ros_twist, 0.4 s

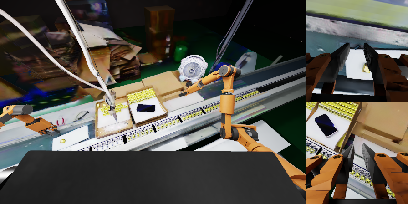R 584 -219 339, 32 38 -87, 76 -65 0, 18. L 361 764 122, 0 0 -100, 49 -87 0, 32. Base. Camera 55 -2 921, 61 0 -79, 0 -100 1

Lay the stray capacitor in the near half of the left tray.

right_twist: {linear: {x: 0.000, y: 0.000, z: 0.000}, angular: {x: 0.00, y: 0.00, z: 0.00}}
right_gripper: {position: 0.019}
left_twist: {linear: {x: 0.003, y: 0.003, z: -0.017}, angular: {x: 0.00, y: 0.00, z: 0.00}}
left_gripper: {position: 0.031}
cmd_vel: {linear: {x: 0.000, y: 0.000}, angular: {z: 0.000}}
